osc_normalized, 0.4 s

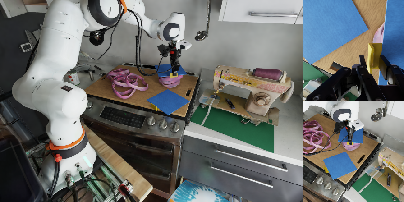R 707 14 190, -1 -2 -100, 63 77 -2, 29. Camera -78 -518 646, 59 56 -59, 68 -73 -2

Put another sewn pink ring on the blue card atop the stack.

[-0.046, 0.062, 0.282, 0.034, 0.001, -0.030, 0.36]
